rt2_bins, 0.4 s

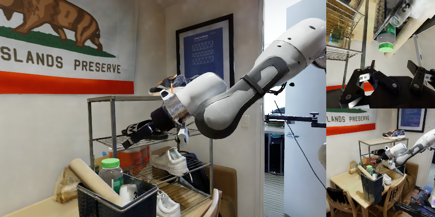R 584 300 469, 73 38 -57, -45 89 1, 88. Camera 138 710 606, 60 -80 -4, -80 -60 -2

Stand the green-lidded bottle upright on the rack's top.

0 156 140 95 128 127 127 0
